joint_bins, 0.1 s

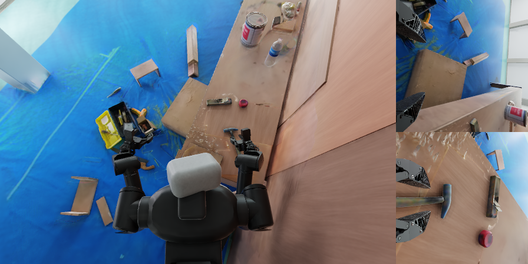R joints 7 0 -9 -120 29 59 44, 453 -282 92, 66 16 -73, 24 -97 1, 44. L joints 6 7 19 -117 -13 47 -44, 490 325 142, 79 -25 -56, -28 -96 2, 92. Camera 15 -19 1294, 37 0 -93, -2 -100 0

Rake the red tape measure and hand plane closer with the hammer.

133 128 127 132 120 115 121 122 128 128 128 128 128 128 128 255
